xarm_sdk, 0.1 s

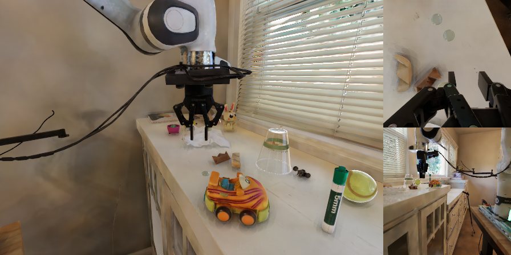R 549 -114 96, 1 -1 -100, -63 78 -2, 36. Camera 194 -461 263, 66 70 -28, 73 -69 -1
arm.set_servo_cartesian([549.0, -113.6, 96.1, -179.1, 0.0, -141.2])
arm.set_gripper_position(345)

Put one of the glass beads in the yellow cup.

arm.set_servo_cartesian([536.2, -133.3, 92.6, -179.8, 0.8, -139.2])
arm.set_gripper_position(347)
